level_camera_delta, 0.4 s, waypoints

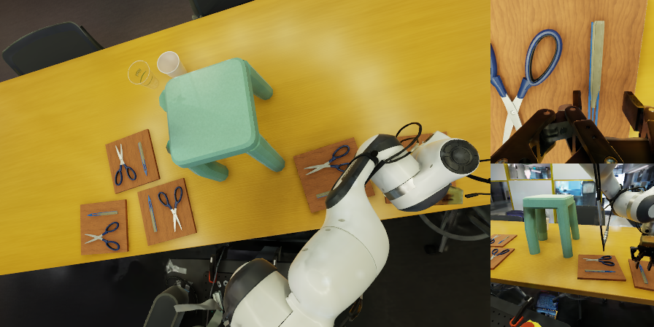R 292 920 74, 1 100 -1, -100 1 -6, 42. Camera 965, -22 97 12, 98 22 0

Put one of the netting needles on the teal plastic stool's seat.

R505527503501499502499
